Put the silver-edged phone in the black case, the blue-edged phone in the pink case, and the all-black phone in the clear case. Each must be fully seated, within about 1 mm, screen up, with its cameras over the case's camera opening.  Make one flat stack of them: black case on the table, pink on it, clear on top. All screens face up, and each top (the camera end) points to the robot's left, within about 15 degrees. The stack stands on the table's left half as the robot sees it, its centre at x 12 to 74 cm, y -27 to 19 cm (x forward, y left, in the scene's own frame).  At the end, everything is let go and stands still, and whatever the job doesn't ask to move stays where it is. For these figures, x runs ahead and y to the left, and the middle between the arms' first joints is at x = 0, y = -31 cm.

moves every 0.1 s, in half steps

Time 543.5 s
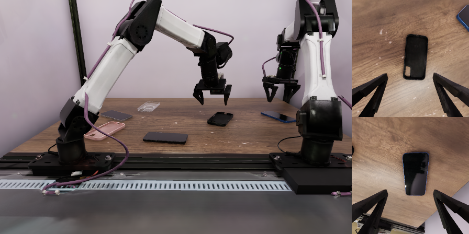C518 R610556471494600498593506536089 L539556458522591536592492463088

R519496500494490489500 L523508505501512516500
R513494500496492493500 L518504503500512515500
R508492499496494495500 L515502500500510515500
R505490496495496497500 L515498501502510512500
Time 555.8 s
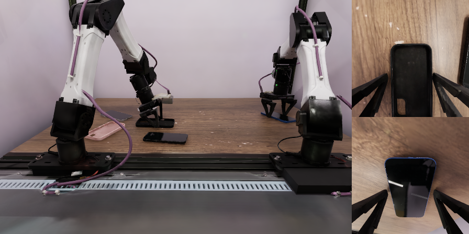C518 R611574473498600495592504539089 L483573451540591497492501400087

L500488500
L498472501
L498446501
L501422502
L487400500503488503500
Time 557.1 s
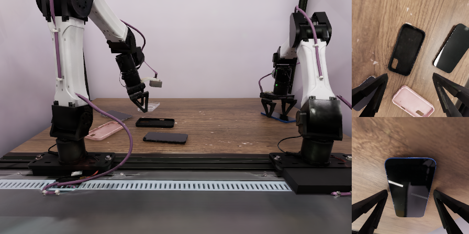C518 R611574474498600495592504539089 L468556444527596508534498406087

L416480468494440527500
L415488464492440526500
L415492464491438524500
L414496463491440524500
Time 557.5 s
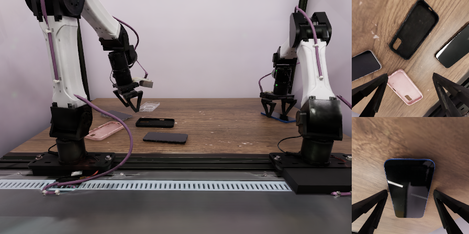C518 R611574474498600496592504539089 L458555440516598509558498419087

L416496462491440524500
L417498464488440523500
L421500464488444521500
L438498472491456518500
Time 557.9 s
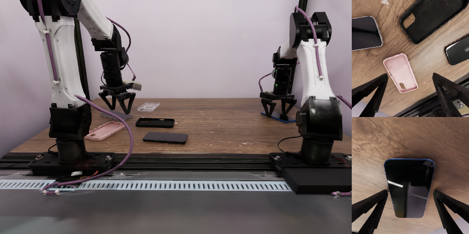C518 R611574474498600496592504539089 L447557435508600505578497438087

L447498473493464517500
L454496475495470516500
L455494479496472514500
L456494481496474514500
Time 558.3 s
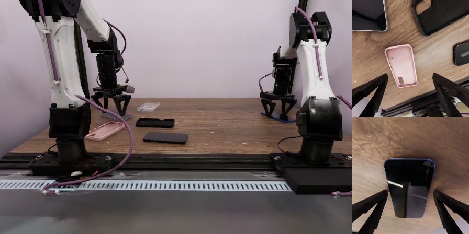C518 R611574474498600496592504539089 L442558433504600502586497450087

L463492483498480513500
L467492483498484513500
L469492483497484511500
L467492483497484511500
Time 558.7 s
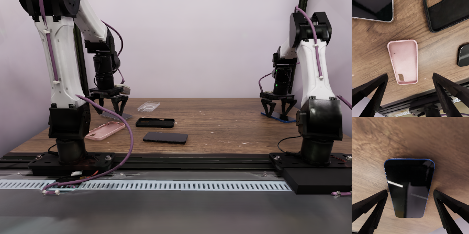C518 R611574474498600496592504539089 L440559432503600500590498456087

L467492483497484511500
L474492483497490511500
L481490485497494511500
L484488488499496511500
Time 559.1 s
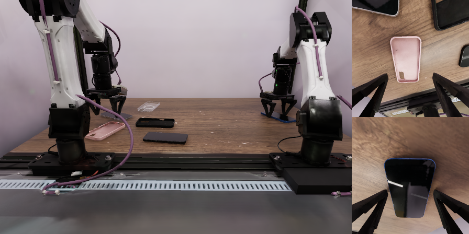C518 R611574474498600495592504539089 L438559431502600499592498461087

L484488490499498511500
L485488492501498510500
L485488492501498510500
L487490494501498508500
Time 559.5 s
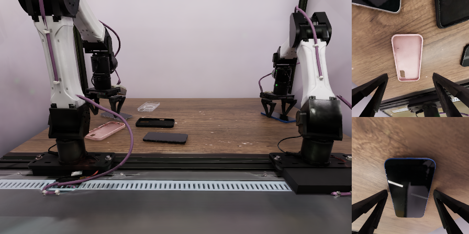C518 R611574474498600495592504539089 L437559430499600498593500462087

L492492494502500506500
L495496497
hold
hold
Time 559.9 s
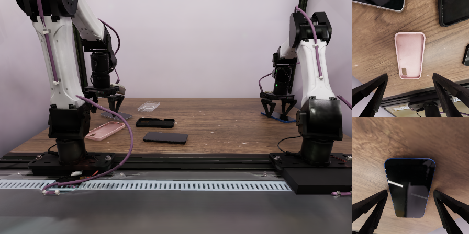C518 R611574474498600495592504539089 L436557430497600499593502462087

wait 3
L504520511
L507536523
L508552525
L507560527
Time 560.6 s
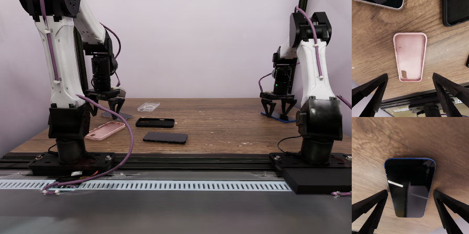C518 R611574474498600495592504539089 L436560430497600498593502462087

L505556523
L507538523
L507532521
L507528517
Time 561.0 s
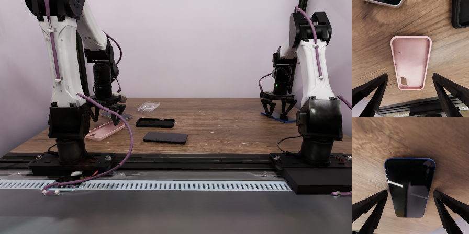C518 R611574474498600495592504539089 L436567432497600498593502463087

L506530513
L507526508
L507524508
L507526508
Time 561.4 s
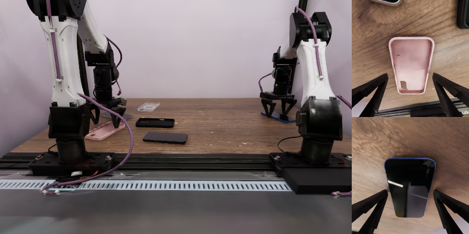C518 R611574474498600495592504539089 L435569432497600498593502463087

L507528508
L507528508
L507520508
L507514508
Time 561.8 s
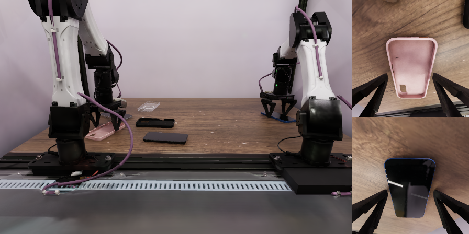C518 R611574474498600495592504539089 L435572432497600498593502463087

L507512508
L508512506
L508512504
L507510502
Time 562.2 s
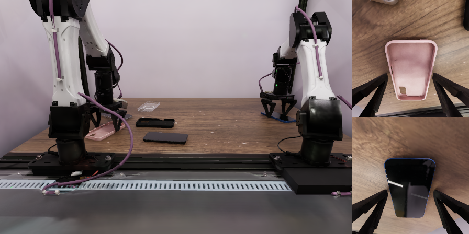C518 R611574474498600495592504539089 L436573433497600499593502462087

L503506503
L503502501
hold
hold
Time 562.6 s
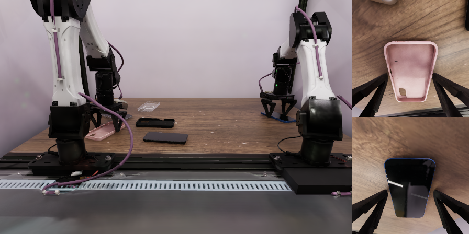C518 R611574474498600495592504539089 L436573433497600499593502462087

hold
hold
L502498499499500498480
L500498500500500500480
L500498500500500500486
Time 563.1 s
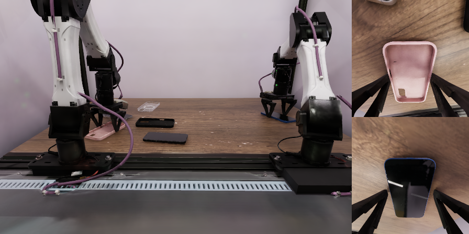C518 R611574474498600495592504539089 L436573433498600499593502462075

L500498500500500500493
L500498500500500500493
L500498500500500500493
L500484500
L500468500
L501436502
L504406505
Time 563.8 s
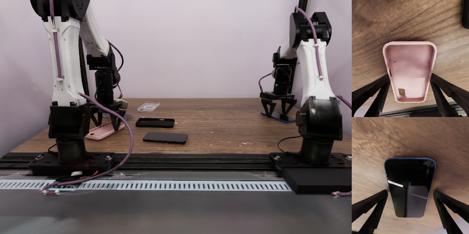C518 R611574474498600495592504539089 L436571432498600497593501462075

L532406509
L561422501504502501490
L579450489
L584470486
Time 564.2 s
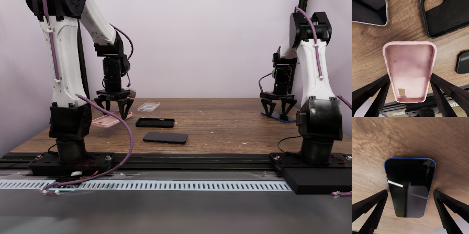C518 R611574474498600495592504539089 L446561433497600498591502458075

L582476493500496500490
L584480498
L588486499
L590490500501494502490
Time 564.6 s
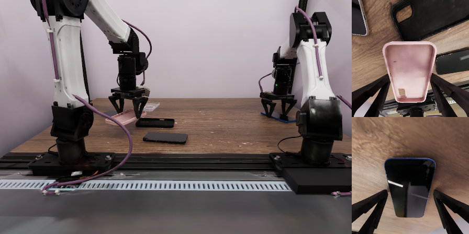C518 R611574474498600495592504539089 L460559431497600499590502456075

L590492500501494502490
L591490502500494500490
L589490503502494499490
L589490503502494499490
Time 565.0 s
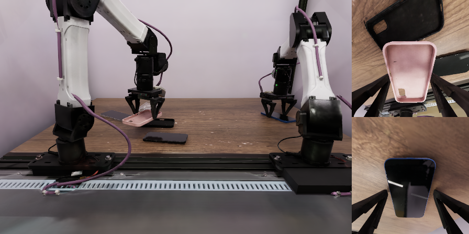C518 R611574474498600495592504539089 L474560430496600498589502455075

L590490500
L592492500
L592492500500494500490
L592492500
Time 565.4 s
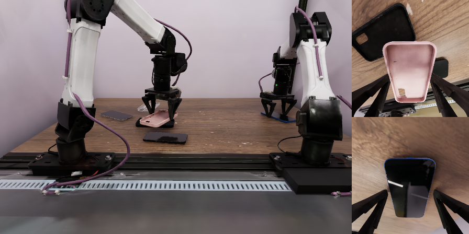C518 R611574474498600495592504539089 L489560429496600499589503454075

L592492500501496502490
L590490498
L589490496501498502490
L589490496
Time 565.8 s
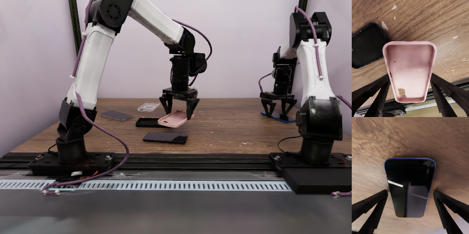C518 R611574474498600495592504539089 L504559429496600499588503453075

L587492495
L587492495501498502490
L586494493
L586492493
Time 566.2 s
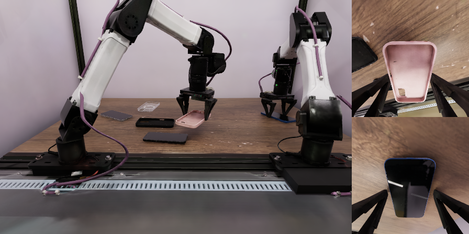C518 R611574474498600495592504539089 L519560428497600500588503452075

L586494493499498503490
L584496492
L577496492497500505490
L548496493
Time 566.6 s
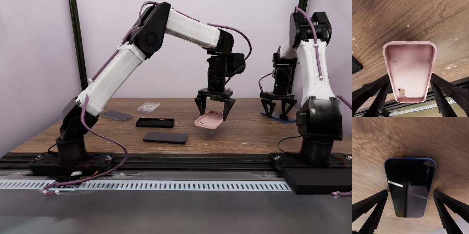C518 R611574474498600495592504539089 L535560427498600500587502451075

L525514492498498507490
L502526493498498507490
L502532499
L507536502
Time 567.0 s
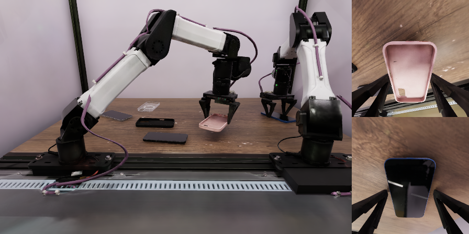C518 R611574474498600495592504539089 L537563426495600498587503452075

L506536500
L506534500
L504530501
L503526503
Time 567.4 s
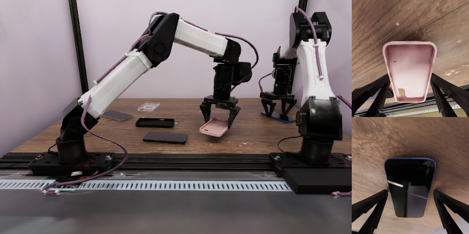C518 R611574474498600495592504539089 L537567426495600498587504452075

L501528504
L501528504
L503526503
L504518505
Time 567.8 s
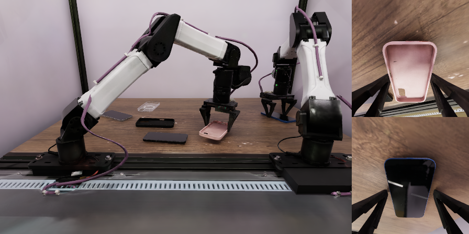C518 R611574474498600495592504539089 L537569426495600498587504452075

L503514503
L501510504
L501510502
L499508503
L499508503
